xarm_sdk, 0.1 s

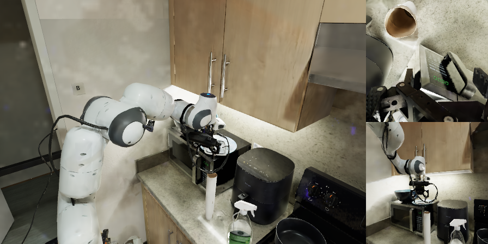R 641 12 342, 9 7 -99, -33 94 3, 80. Camera -134 -590 986, 65 64 -42, 70 -71 0
arm.set_servo_cartesian([641.2, 11.8, 341.6, 178.1, 6.2, -160.9])
arm.set_gripper_position(774)

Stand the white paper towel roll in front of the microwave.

arm.set_servo_cartesian([625.3, -22.6, 340.7, 179.7, 2.6, -159.8])
arm.set_gripper_position(800)
